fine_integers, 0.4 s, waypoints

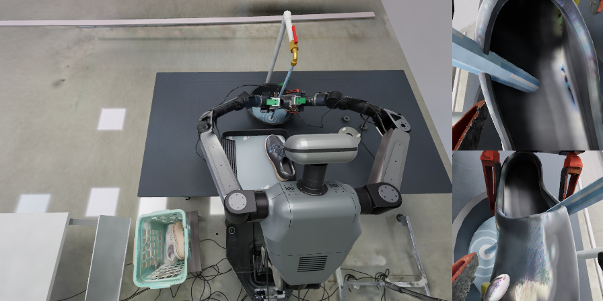R 562 -94 228, 39 72 -57, 84 -3 54, 90. L 582 -16 187, 29 -73 -62, -85 10 -52, 73. Camera -67 288 1166, 36 -2 -93, -6 -100 0
56177,-9364,22792,-16538,-20682,-13633,9018,58200,-1625,18729,15289,-21655,12516,7253

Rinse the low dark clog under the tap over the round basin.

56506,-8374,21885,-16542,-20689,-13587,9102,58183,-1631,18723,15307,-21633,12504,3212
